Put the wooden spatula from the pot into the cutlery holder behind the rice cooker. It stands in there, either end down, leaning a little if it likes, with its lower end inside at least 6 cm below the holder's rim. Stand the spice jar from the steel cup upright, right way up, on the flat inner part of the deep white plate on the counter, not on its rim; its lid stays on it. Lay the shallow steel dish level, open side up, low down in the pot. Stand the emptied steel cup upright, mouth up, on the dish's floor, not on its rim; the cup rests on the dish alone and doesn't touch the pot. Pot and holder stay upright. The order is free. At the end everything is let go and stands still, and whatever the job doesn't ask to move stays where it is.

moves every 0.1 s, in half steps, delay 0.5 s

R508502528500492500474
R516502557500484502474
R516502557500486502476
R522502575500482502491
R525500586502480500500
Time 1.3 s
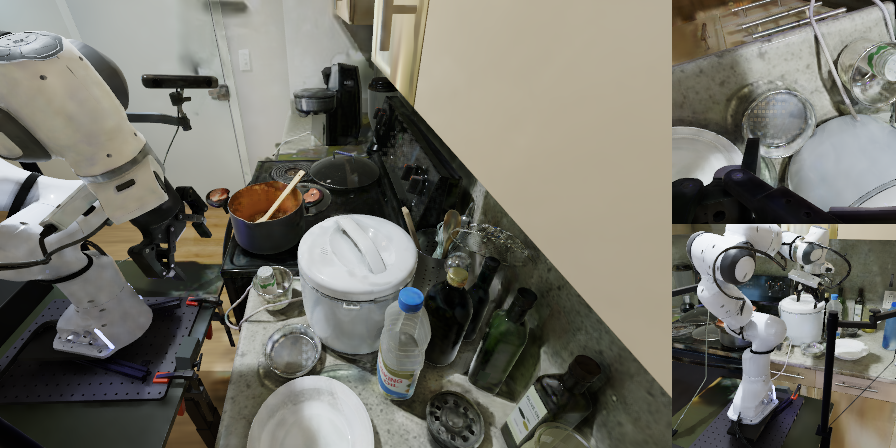C536 R440594351515597518517479596087e314525373

R531500597504478501500
R526500576504484501500
R530498577502484500500
R533496581504482501500
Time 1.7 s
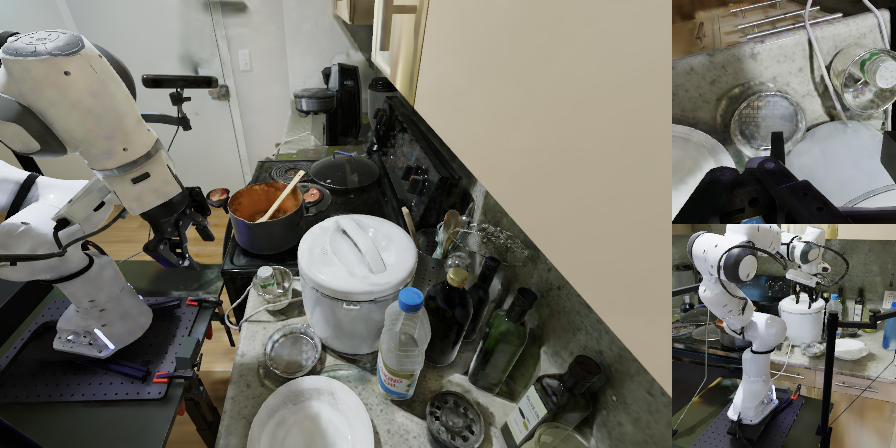C536 R441595356513598518512481597061e315524372

R535494596504478501500
R532492577504484501500
R534492577502482500500
R535492582502482502500
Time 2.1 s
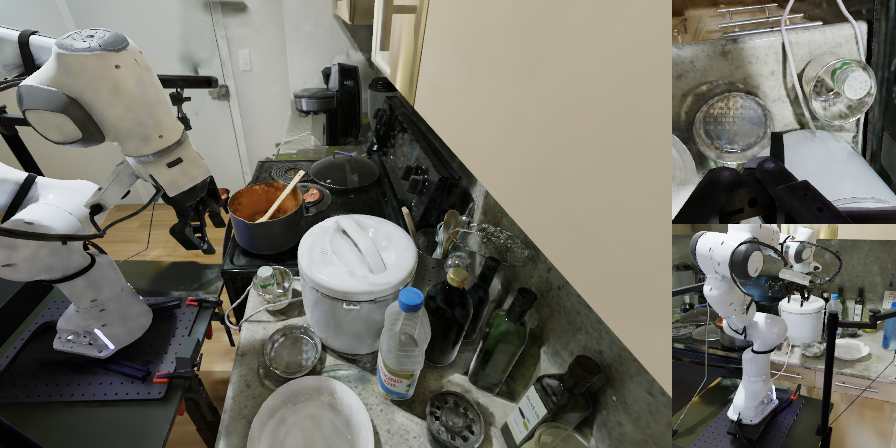C536 R444596368510598518501482598061e318523370

R538492595503478503500
R532492577504482501500
R533494579504482501500
R534494584504480501500
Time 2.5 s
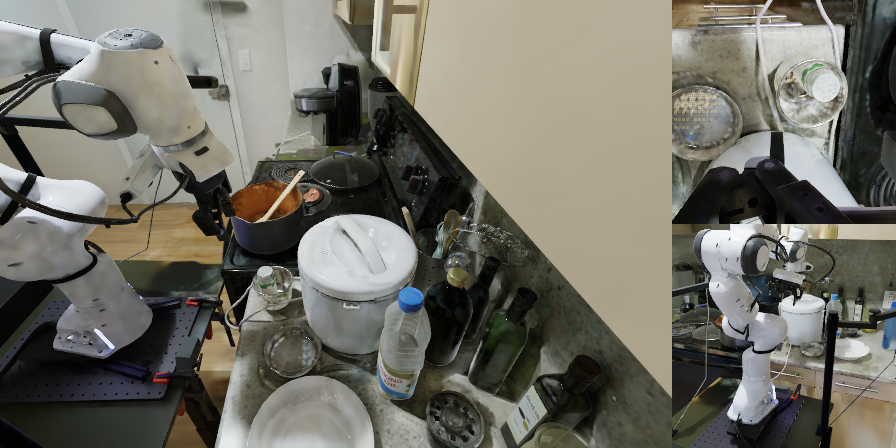C536 R447596379508598519492482598061e322521368

R537494597503476503500
R532492577503480503500
R533494581503480503500
R536494586503478503500
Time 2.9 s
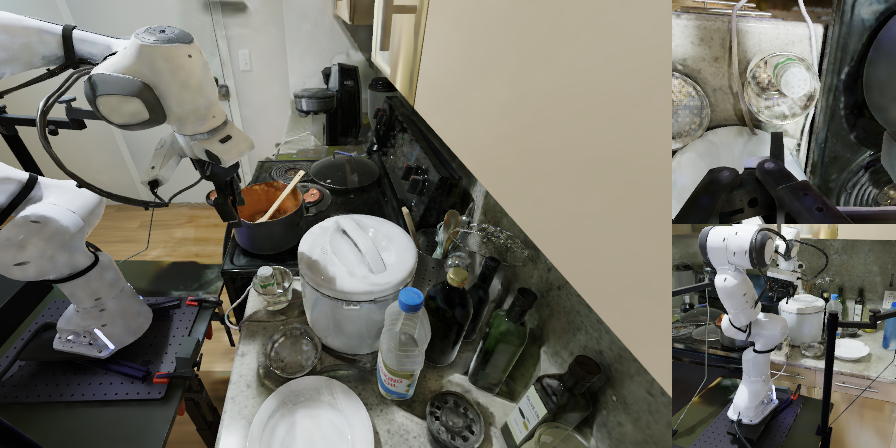C536 R450596390505598519484482597061e327518367

R537494599504476501500
R531494579504482501500
R532496583503482503500
R533496588505480503500
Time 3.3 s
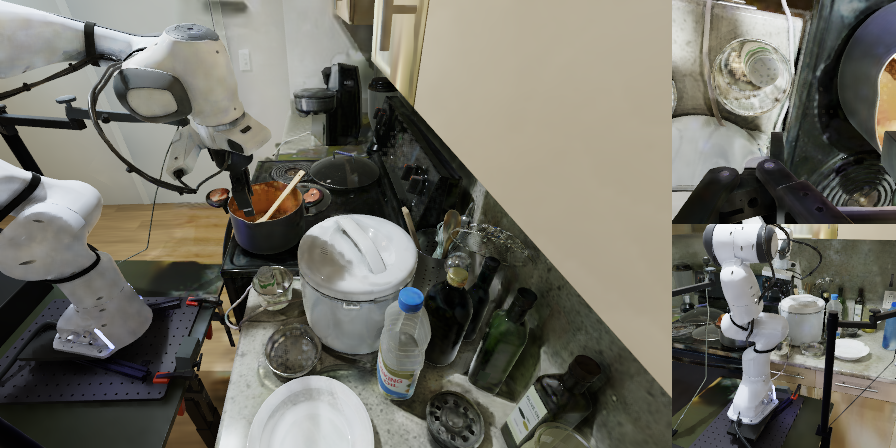C536 R453597400502598518474483595061e334516367

R534496600505476503500
R529496580505482503500
R530498583503480503500
R533498588505478503500
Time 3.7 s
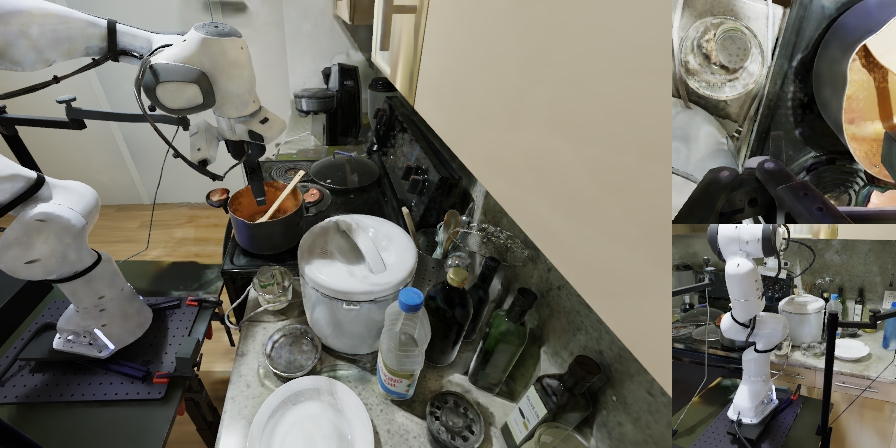C536 R456597411500598518465483592061e341513369

R534496600505476503500
R528494582505482503500
R529498587503482503500
R529498589505480503500
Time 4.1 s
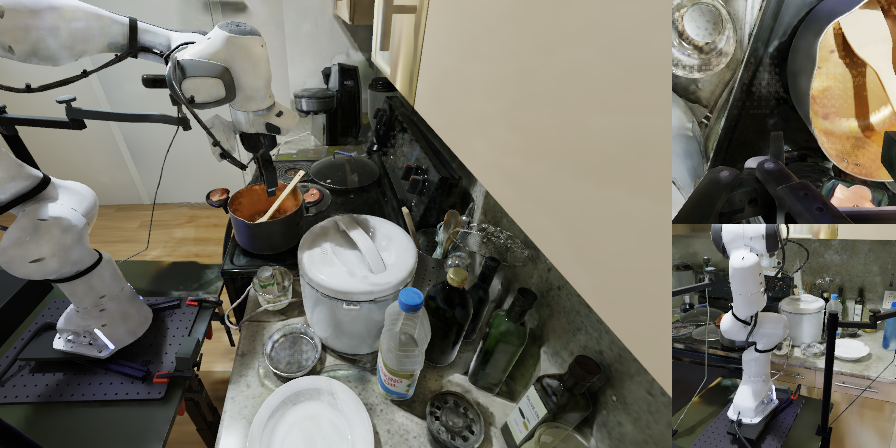C536 R459598422497598517457483588061e349512372

R530498601505476503500
R524496582505482503500
R526498584505480505500
R527500588503478505500
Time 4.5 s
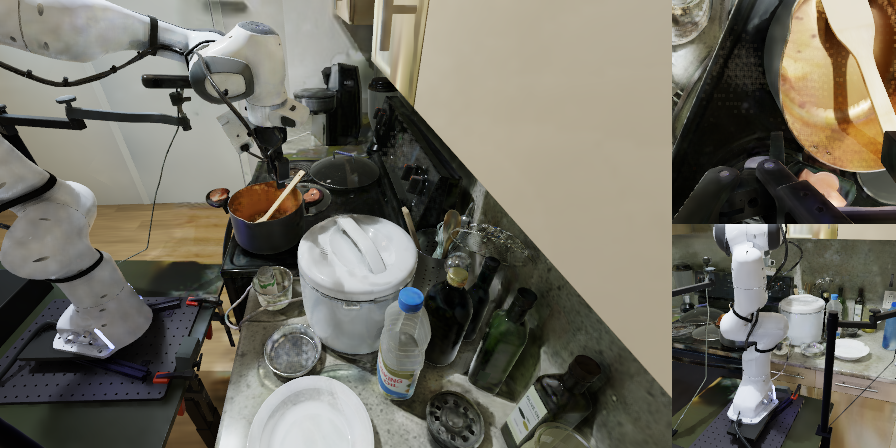C536 R462598431495598517449483584061e356511374

R529500599503476505500
R520498581503482507500
R519502578503480507500
R520502572501480506500
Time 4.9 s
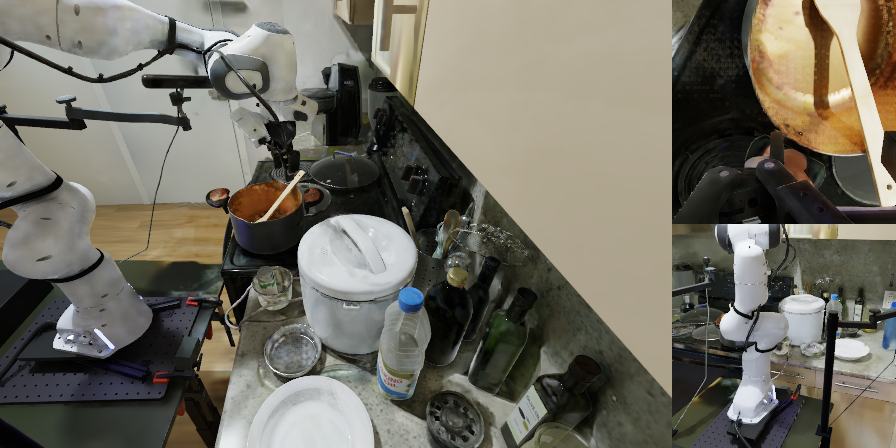C536 R466599443493598516440483578061e365511379

R519502570501480506500
R518500566501482506500
R514500555501484504500
R512500544499486504500
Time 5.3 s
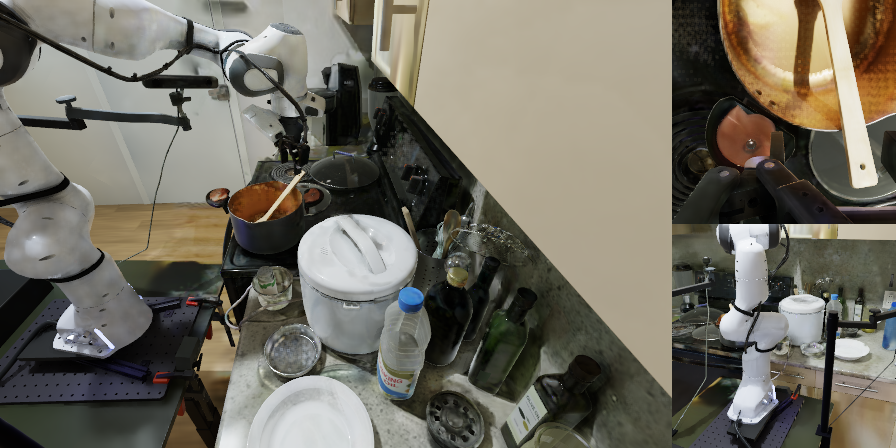C536 R469601455490598516433482572061e374513384

R508502535499488504500
R506500528499490504500
R505500524498490502500
R505500522498492502500
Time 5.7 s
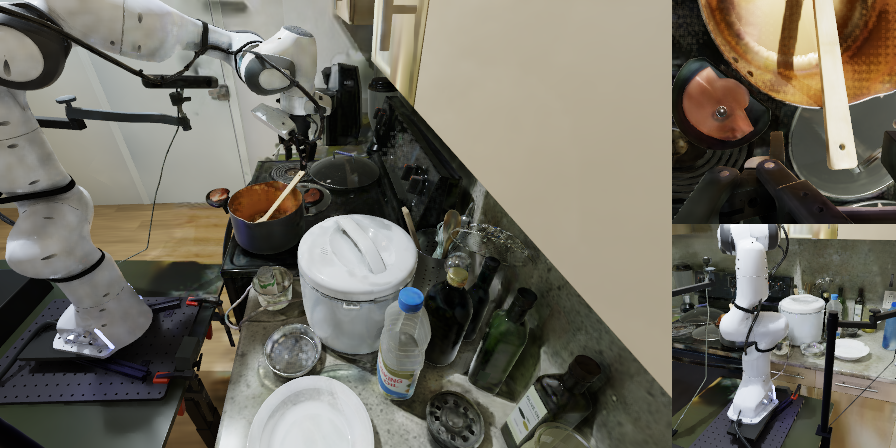C536 R471602464488598516428480567061e380515388

R505500522498492502500
R505502522498490502500
R505500515498492502500
R504498511498494502500
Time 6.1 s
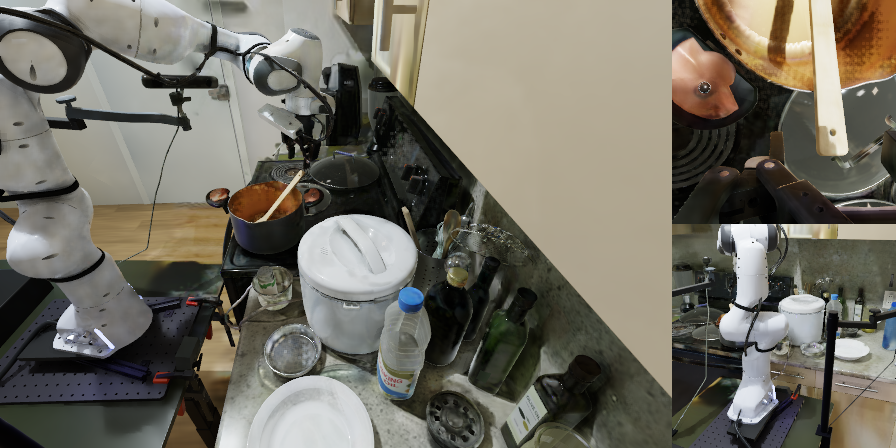C536 R472604468486598516426479564061e384516390

R503494505498494502500
R502492502
R502492502
R502492502
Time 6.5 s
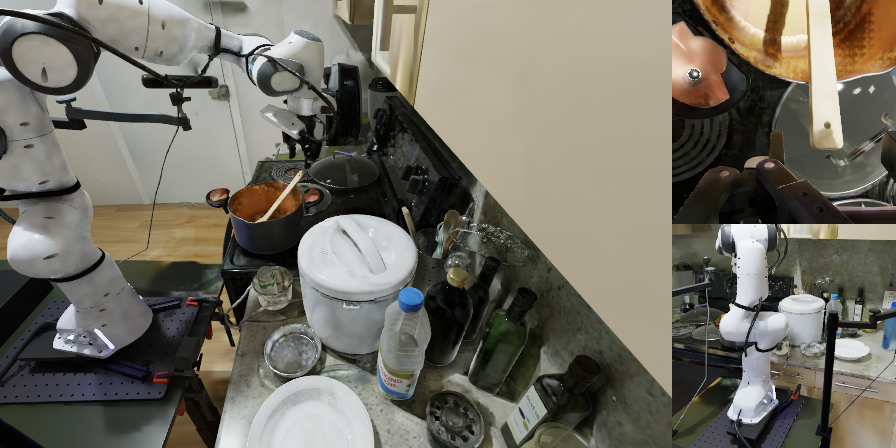C536 R473605471485598516424479562061e386517392

R503494503
R503496503
hold
hold
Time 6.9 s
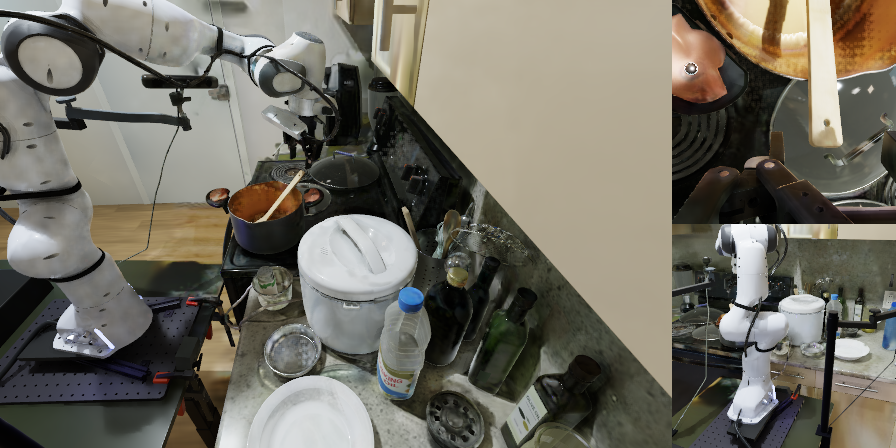C536 R473605471485598515424479561061e387518392

hold
hold
hold
hold
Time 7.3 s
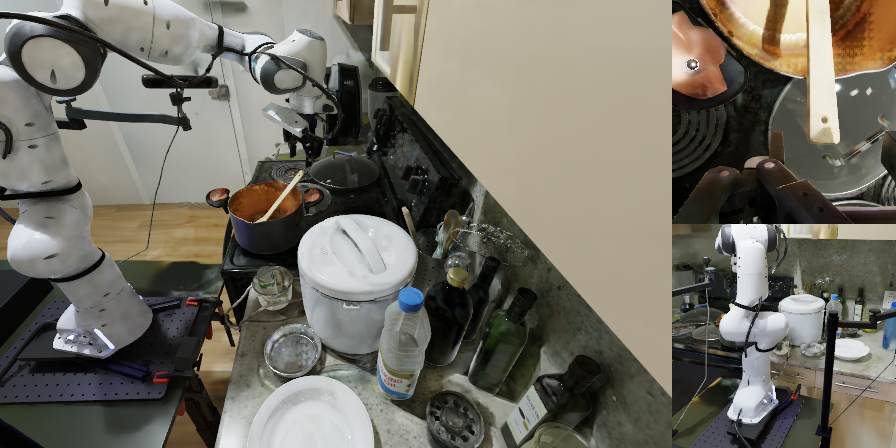C536 R473604472484598514423479560061e387518393

R495526511498502500500
R493554523498504498500
R492560525
R493568523500506498500
R493566515500508498500
R494558507500508498500
R495552505501508496500
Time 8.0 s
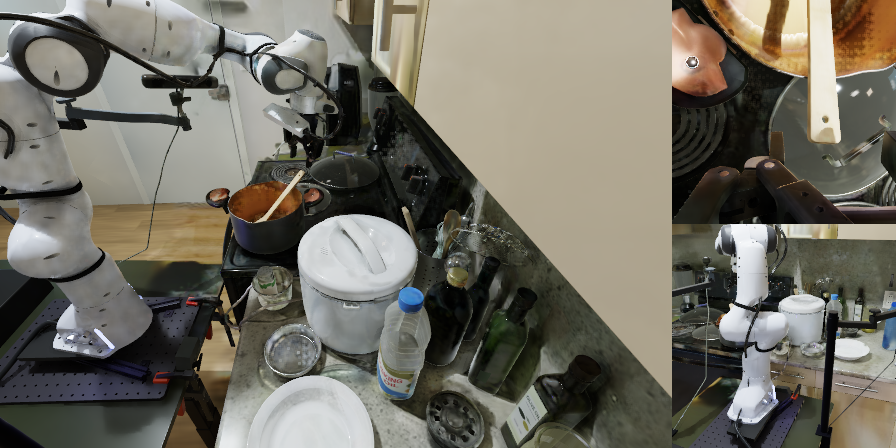C536 R473605472484598514423479560061e388518393

R493542505501508496500
R493536505501508496500
R493524503501508496500
R496516501501508496500
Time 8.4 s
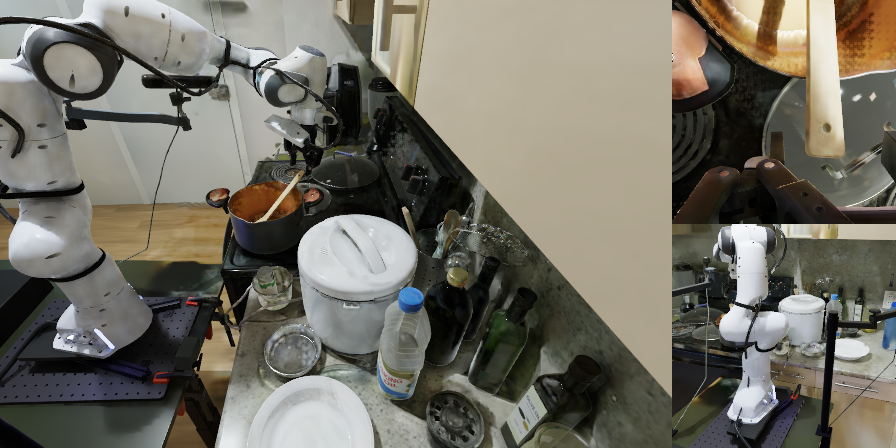C536 R472615476483598513422479559061e390520395

R498510502501508496500
R498508500501508496500
R498508500501508496500
R496506499500506498500
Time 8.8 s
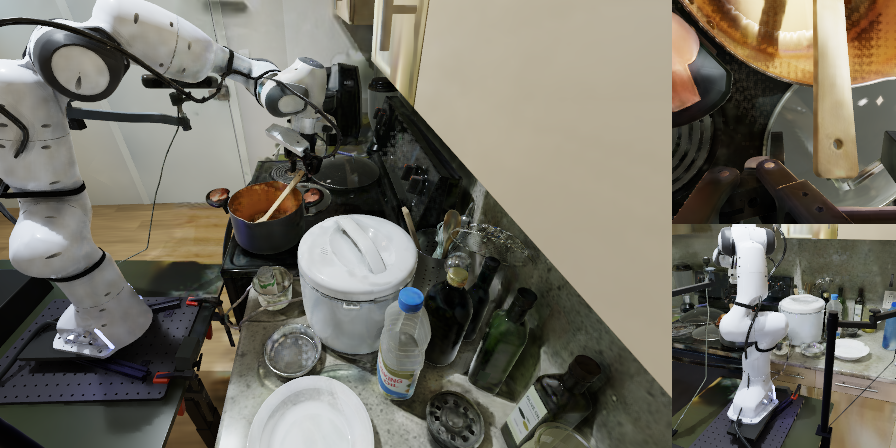C536 R471620476483598513422479559061e391521396

R497502497
R497498497
R497494497
R497494497
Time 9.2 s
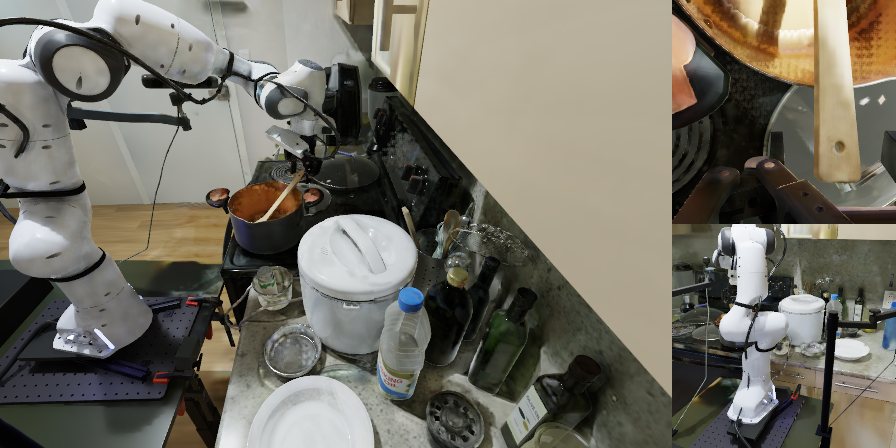C536 R471621477484598514423479560061e391521396

R497496497500500500460
R497498497500500500460
R498500498500500500460
R500502500500500500460
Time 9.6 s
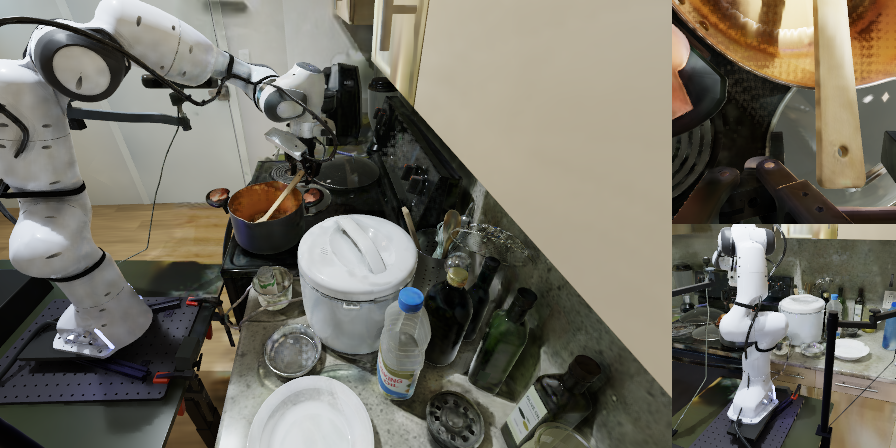C536 R471622477485598514424480562061e391521396

R500502500500500500470
R500502500500500500473
R506470499500500500473
R510436500500500500473
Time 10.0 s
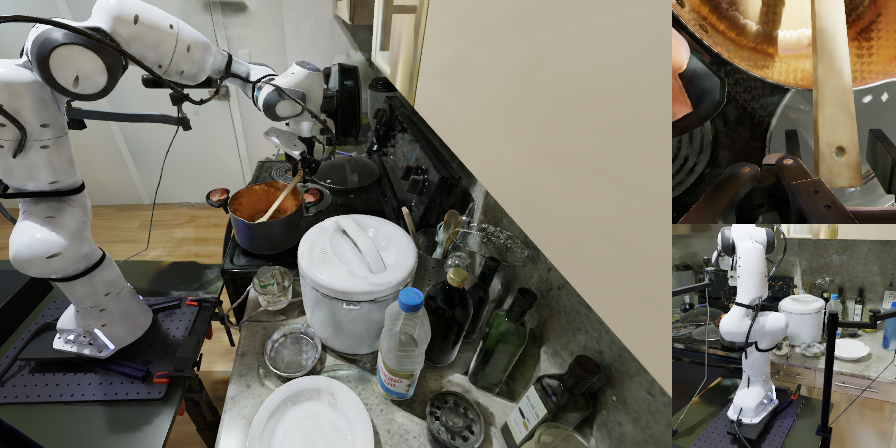C536 R471622476485598514424480562029e391520396

R520396492500504498490
R528364484498506498490
R532366477498520489490
R535382471498532483490
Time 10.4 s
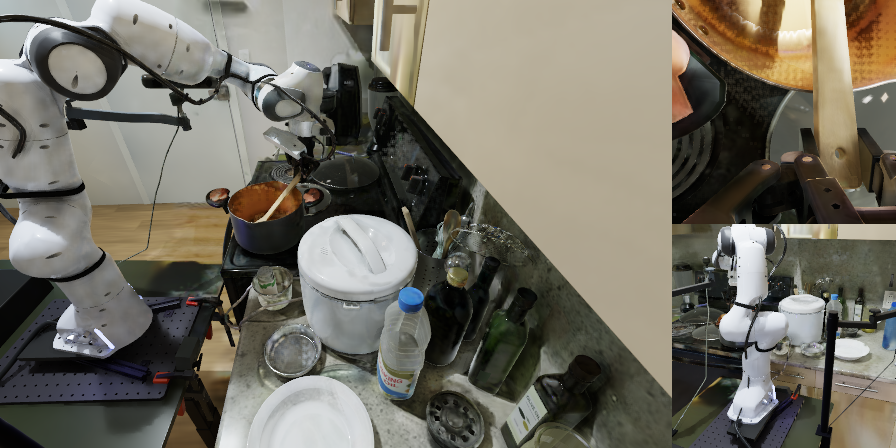C536 R471621476485598514424480562027e390520396

R532402468499540479490
R526416465497544477490
R529424464498544475490
R527426461498546473490
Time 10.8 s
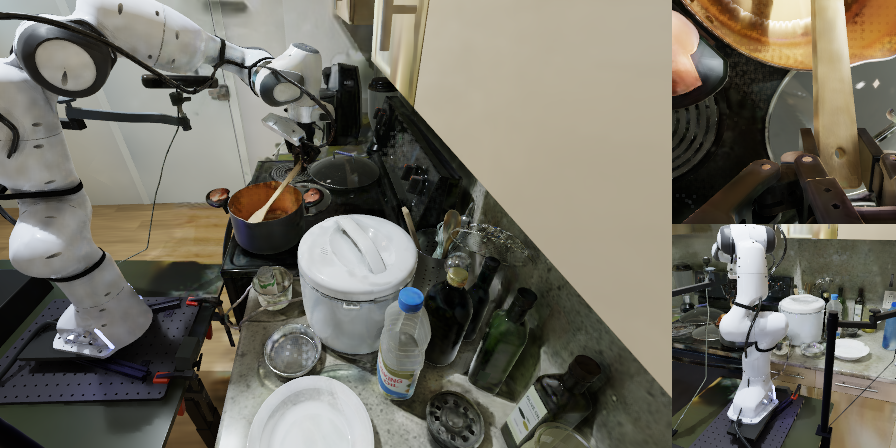C536 R473606476490598515426482564027e386518393

R527426461500546473490
R525426461500546471490
R525428461500544471490
R527428461500544471490
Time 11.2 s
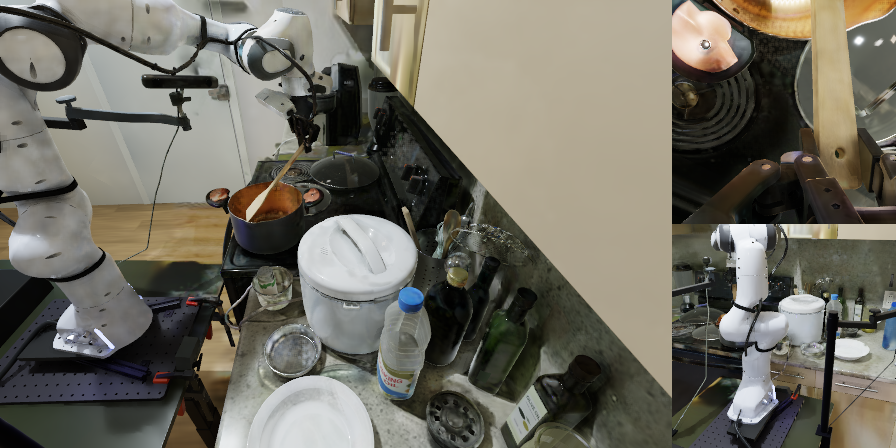C536 R478591472505599515440491579027e380515389

R528430459500544473490
R530430460500544473490
R532430460500546473490
R534430459500546471490
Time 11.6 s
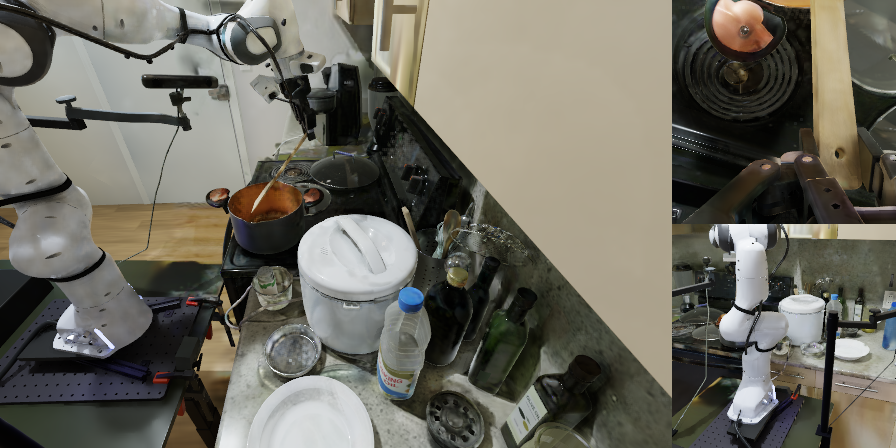C536 R482581467521597511458499591027e373513386

R537430457500546471490
R539428456500546473490
R544426453500546473490
R545426449498546475490
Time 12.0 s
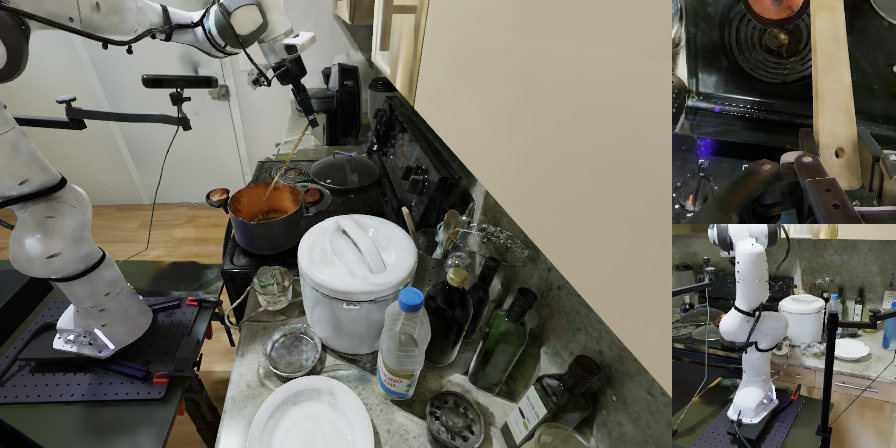C536 R487569460539592503483504599027e368512383

R547426447498548475490
R549428448498548475490
R548442453499542479490
R548456460500536484490
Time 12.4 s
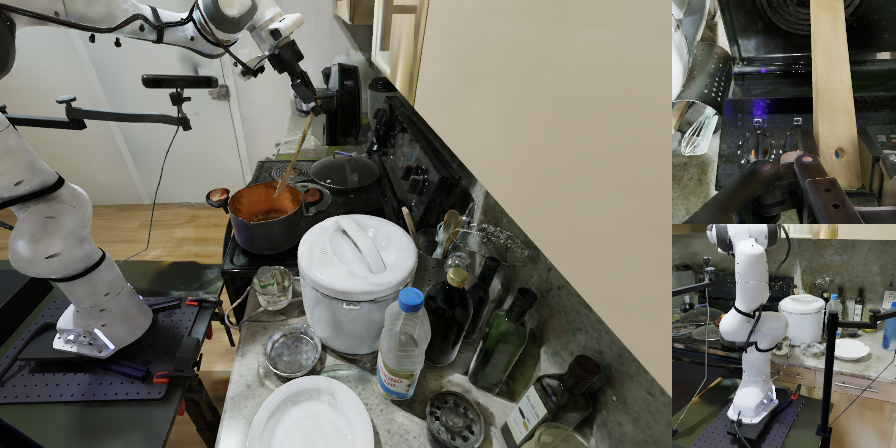C536 R491560456552585494505504600027e365512382

R541476474500526492490
R534488487498516498490
R528496496498510502490
R523498497497506503490
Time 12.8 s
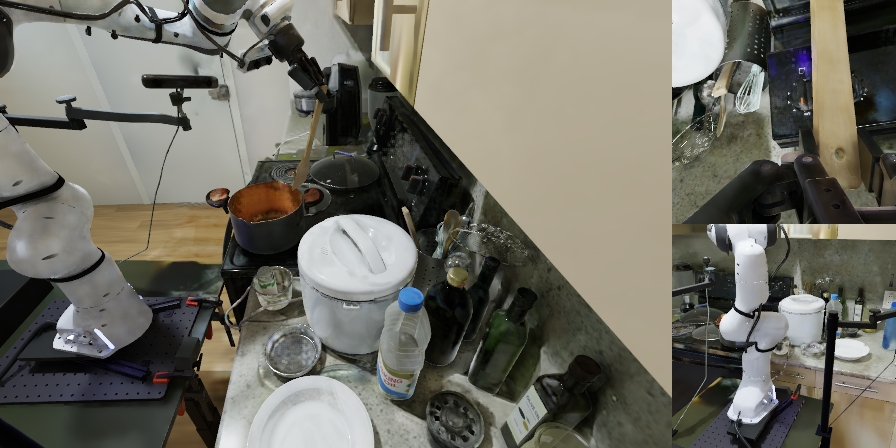C536 R495550448561577481528501596027e365512382

R521498497497506503490
R519496496497506503490
R519496498
R516496504
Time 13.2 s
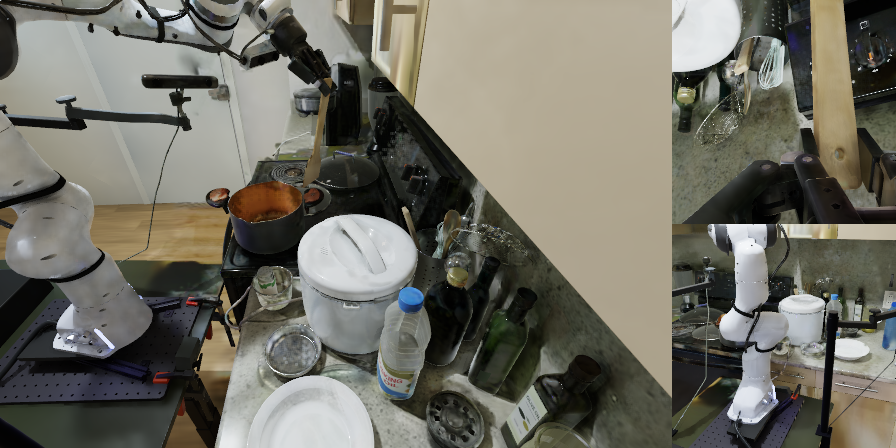C536 R498546444564573475538498592027e366512383

R510496502
R502496502
R496496499
R494498499
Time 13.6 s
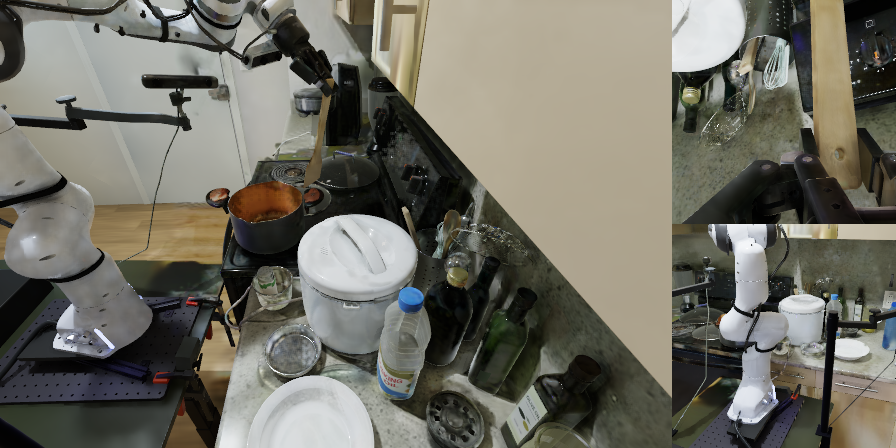C536 R500546444562573473540500592027e367512384

R495498497
R495500497
R495500497
R495500497
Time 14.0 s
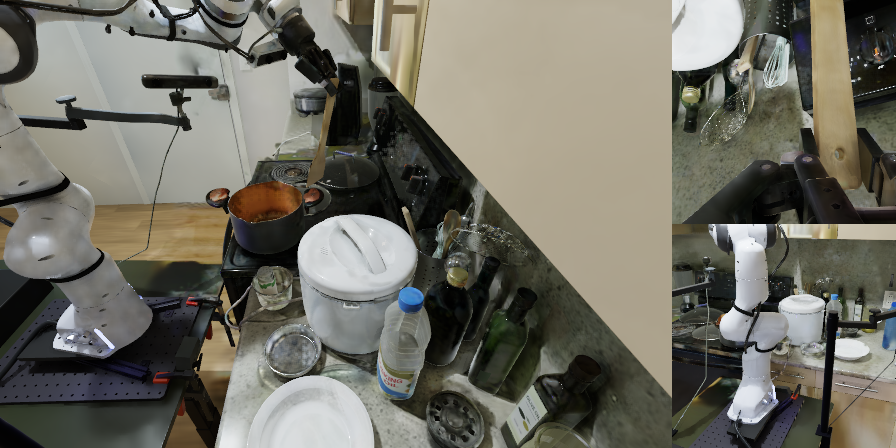C536 R502546444562574472541500591027e370512385

R495500495
R495500497
R495500497
R495500497
R495502497
R495502497
R497502497
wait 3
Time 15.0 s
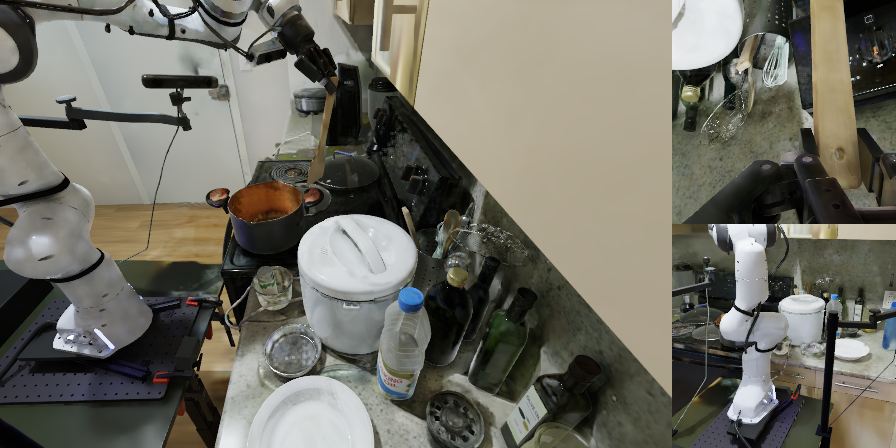C536 R502545445562574472541500591027e370512385

hold
hold
R514504491496502491490
R525506481490504481490
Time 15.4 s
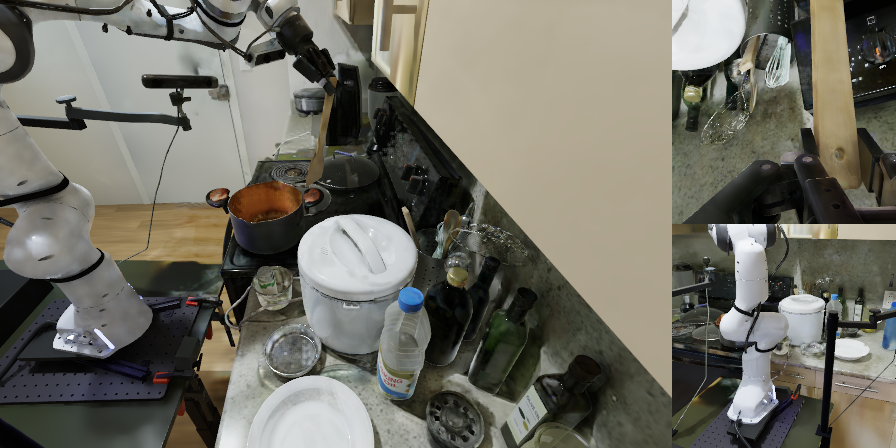C536 R501545444562574472541500591027e369512385

R538512470484510470490
R545518463484512461490
R550520462483514459490
R552522461483514457490
R559522458483514457490
R569524460483514457490
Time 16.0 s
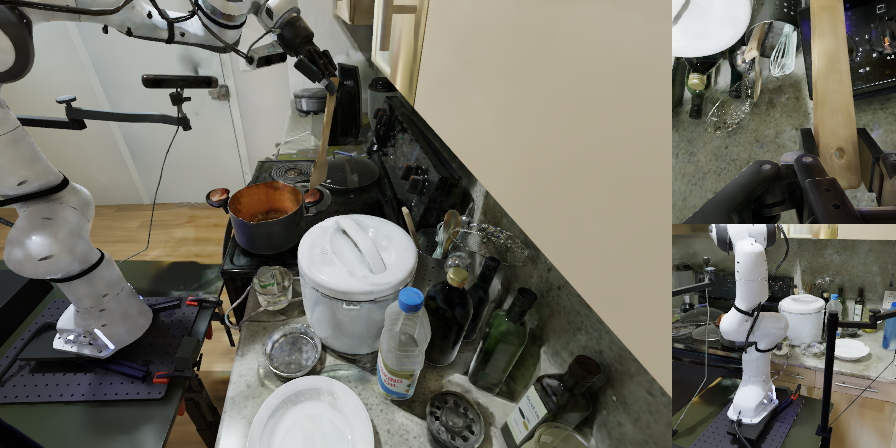C536 R503545442565569468542503591027e369512385

R580528463486512462490
R591530463489512469490
R583526470493510476490
R586522473497510485490
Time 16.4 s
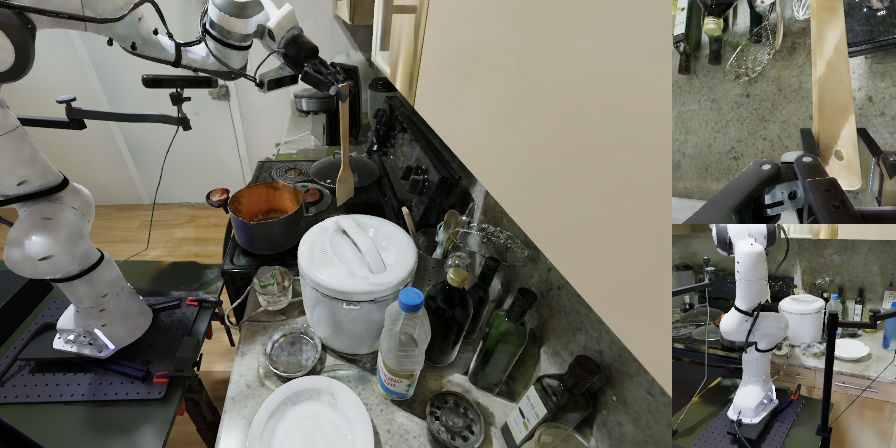C536 R510547433576546453550504586027e370512385

R594518476502508490490
R590512482505506495490
R600514484507504497490
R608520486510502500490
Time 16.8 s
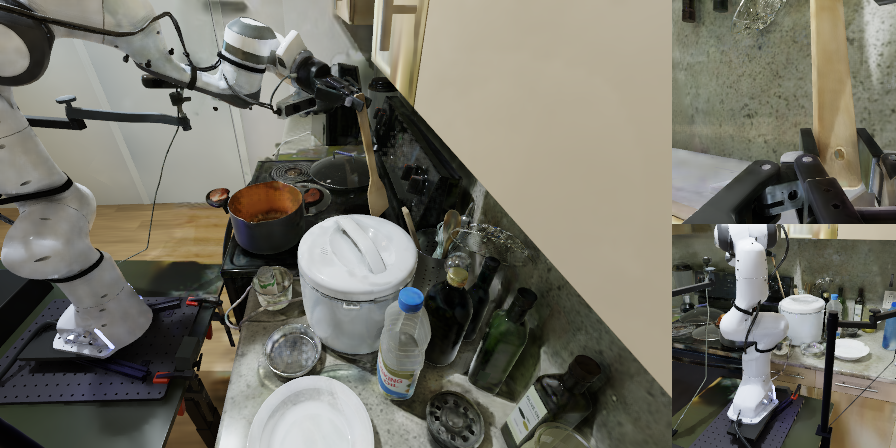C536 R520550426580527446555503584027e375514387

R601520490510500502490
R593534489511500507490
R585546489510498509490
R571562487514498511490
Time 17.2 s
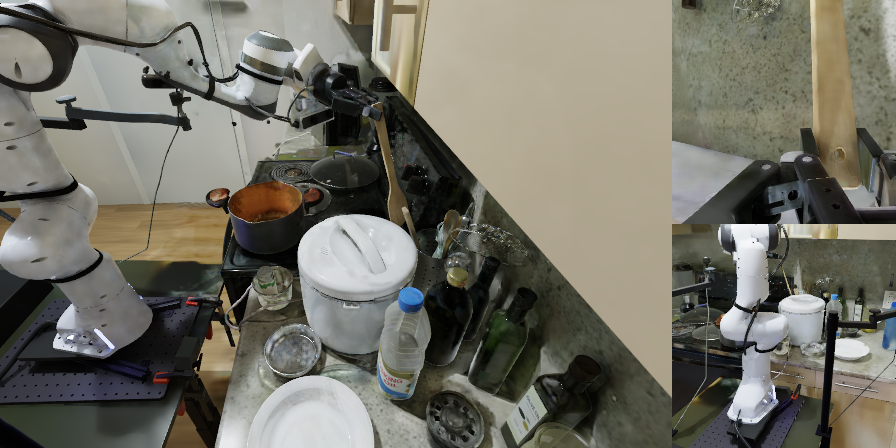C536 R530552420579525443558503582027e383516388

R561574485515498514490
R553580482517500516490
R549584483517500516490
R549586483519500517490
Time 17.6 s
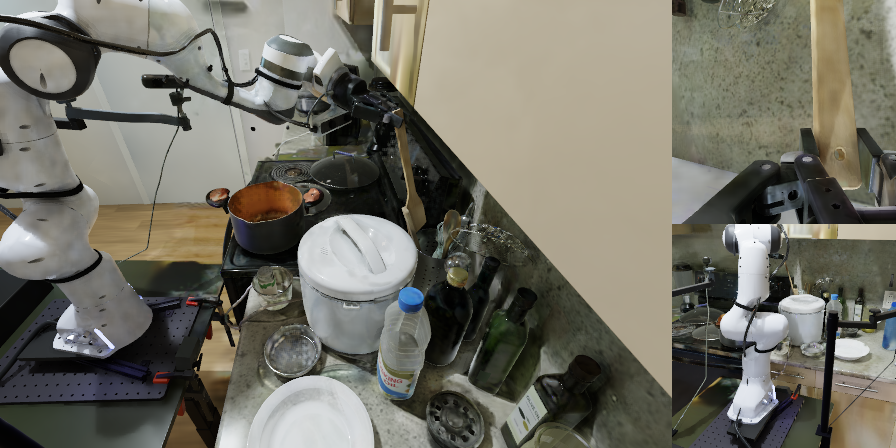C536 R539555417578527444558501581027e389518389

R552592481519500517490
R549596483517500516490
R547598484517500514490
R536574494514500511490
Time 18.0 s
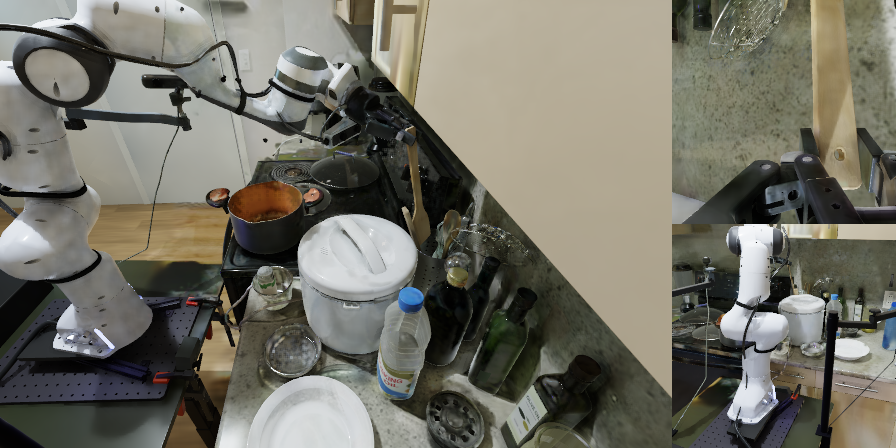C536 R546566413577534446558500582027e395521389

R531568499512500509490
R526560504511502505490
R525558506511502505490
R523552505512502503490
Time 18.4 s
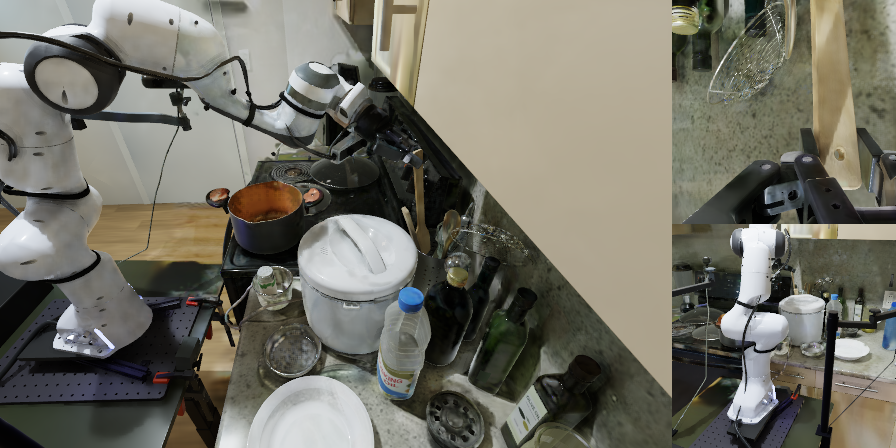C536 R550576409575541448558499582027e399523388

R523548505512502503490
R522542503512502501490
R522538503512502501490
R519536504510502500490
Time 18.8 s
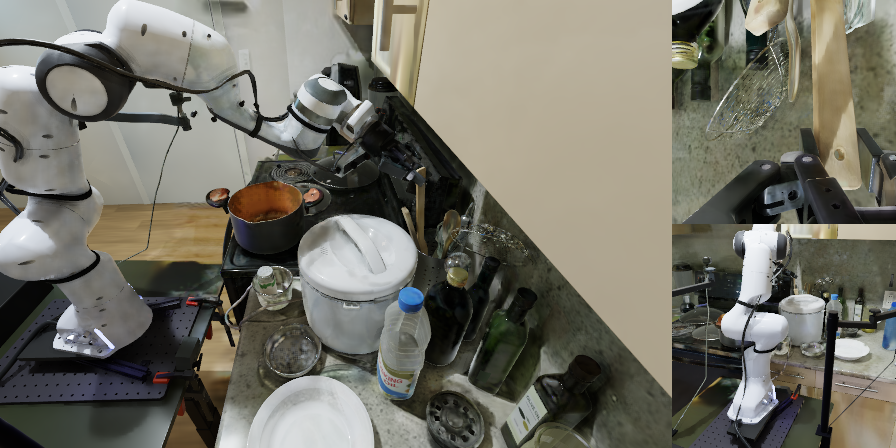C536 R553586407573545449557500582027e403525388

R519534504510502500490
R519534504511504498490
R519534504511504498490
R519528504509502498490
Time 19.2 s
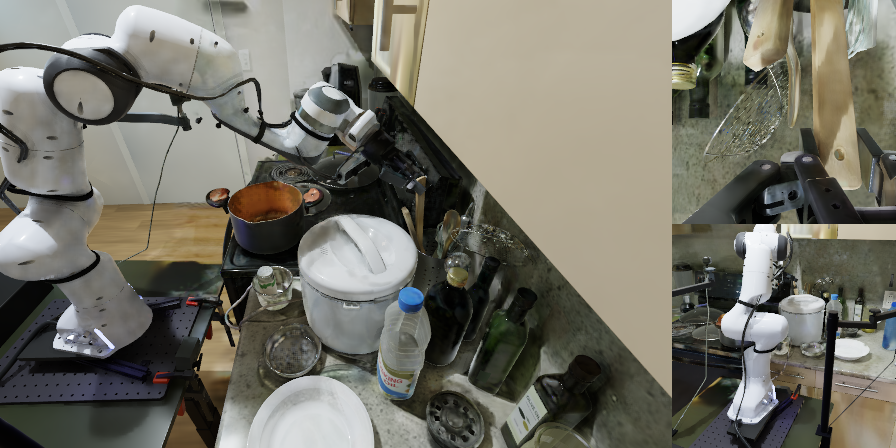C536 R553590406573547450557500582027e405526388

R519522506509502498490
R518518504509502498490
R518514504507502497490
R518514504507502497490
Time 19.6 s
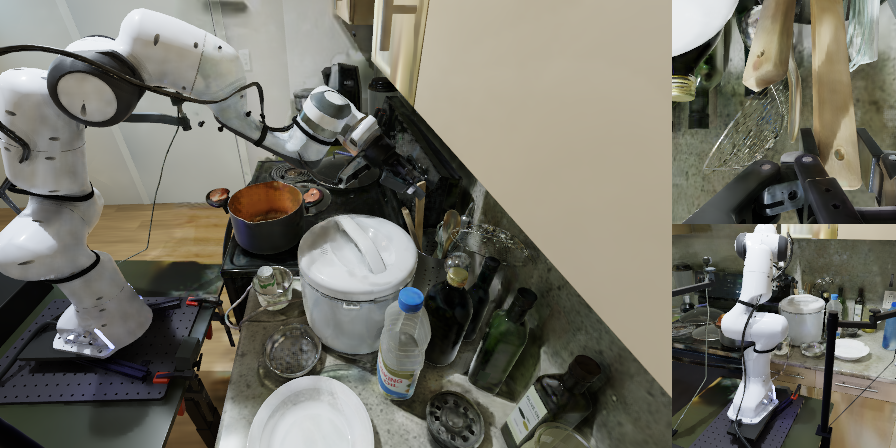C536 R554594406572548450557500582027e406527388

R518514504507502497490
R517512506506502499490
R515508506
R511504505
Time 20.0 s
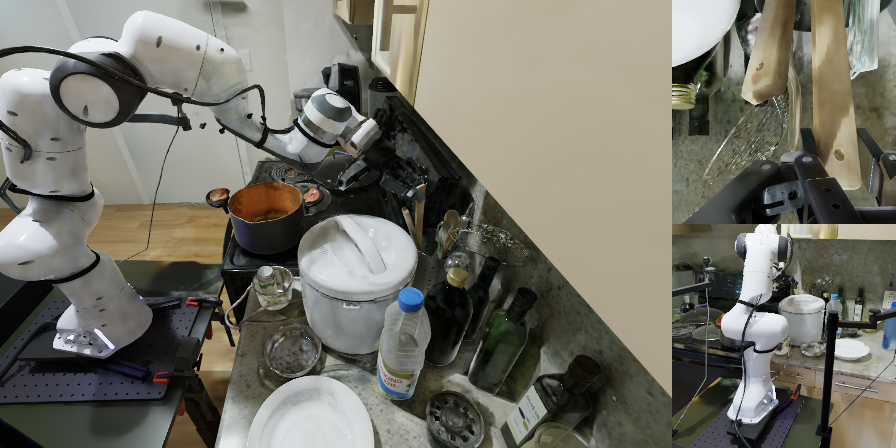C536 R554595406572549450557499582027e406527388

R505502503
hold
R496500501
R493500503
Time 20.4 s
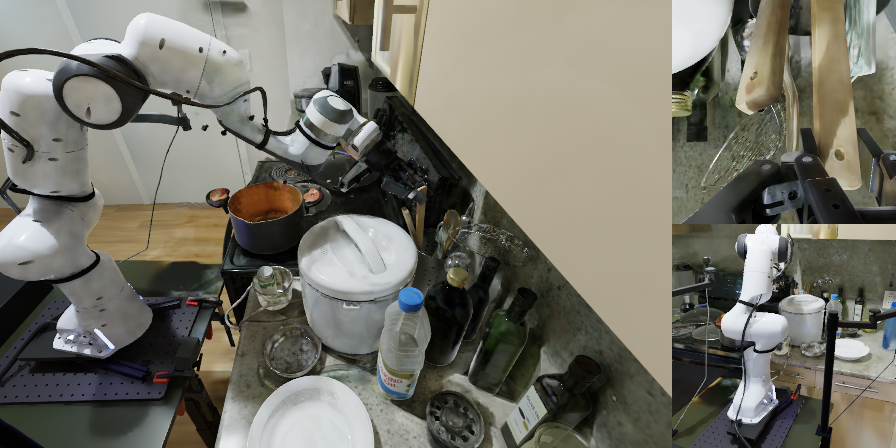C536 R555596406572549451558497582027e407528388

R493500503
R495498503
R496498501
R496498499
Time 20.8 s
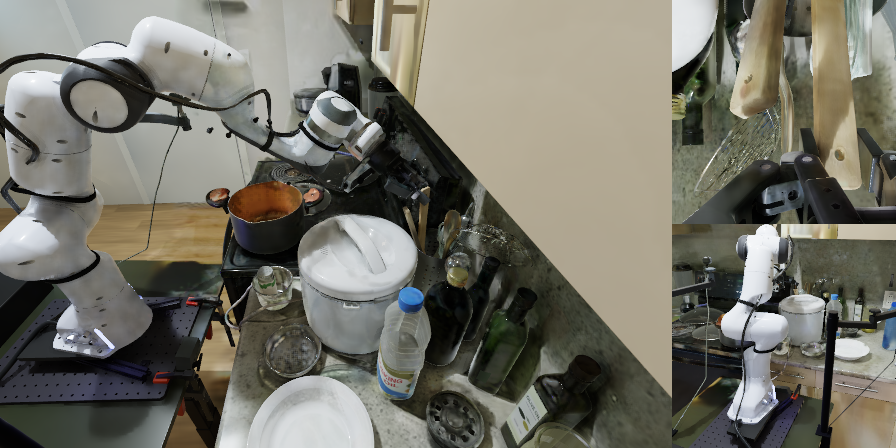C536 R557597406572550451558496581027e409529388

R496498499
R496498499
R496498499
R496498499
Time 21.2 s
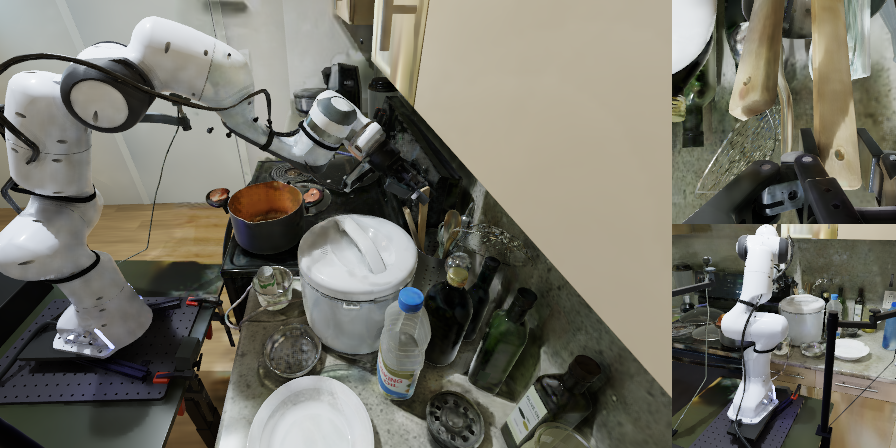C536 R557597407572550451558496581027e409529388

R497498497
R497498497
R497498497
R497498497
R497498497
R497498497
R497498497500500500527
R497498497500500500527
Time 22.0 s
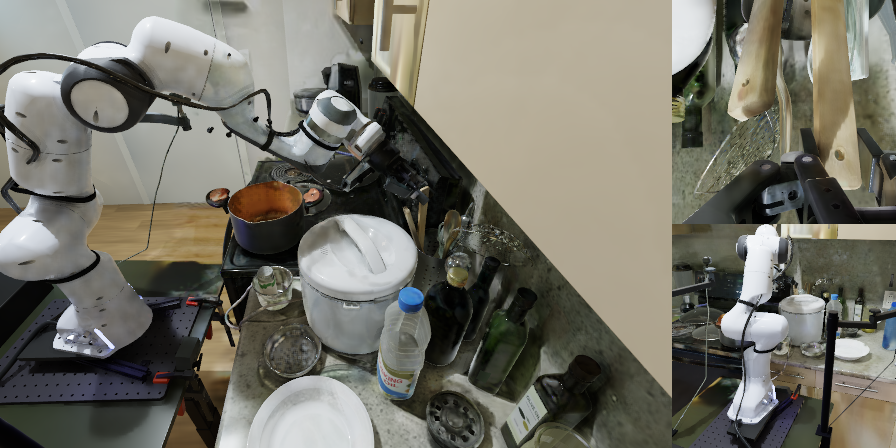C536 R556597407572550451558496581027e409529388

R497500497500500500527
R496502499500500500519
R496504499500500500507
R496504499
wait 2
